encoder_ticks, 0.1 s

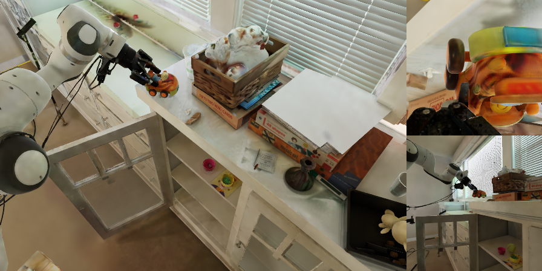R joints 43 43 -29 -56 -26 104 86, 771 182 468, 39 -60 -70, 85 53 3, 66. Camera 204 -373 1081, 54 34 -77, 53 -85 0
2532,2541,1713,1414,1751,3237,3024,66

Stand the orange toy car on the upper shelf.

2531,2541,1713,1414,1748,3242,3028,28
